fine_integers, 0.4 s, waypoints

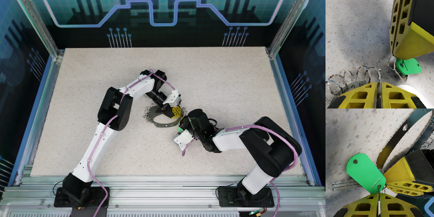R 311 -92 38, 67 35 -65, 28 69 67, 3. L 352 -66 16, -49 -73 -48, -86 50 12, 6. Camera -159 -2 953, 50 1 -86, 0 -100 -1
31137,-9179,3752,7010,23114,7775,313,35194,-6565,1620,11194,-17903,5142,602

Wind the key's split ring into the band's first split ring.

31137,-9178,3753,7023,23132,7767,0,35193,-6210,1812,11242,-17925,5103,632
